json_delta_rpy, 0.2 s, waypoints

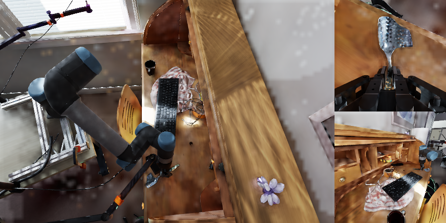R 611 -441 24, -11 -32 -94, -48 85 -23, 11. Camera 624 -592 1030, 4 46 -89, 100 -8 0

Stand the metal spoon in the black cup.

{"arm": {"position": {"x": -0.2, "y": 4.3, "z": 12.9}, "rotation": {"roll": 0.0, "pitch": 0.1, "yaw": 0.2}, "grip": 0.00}}
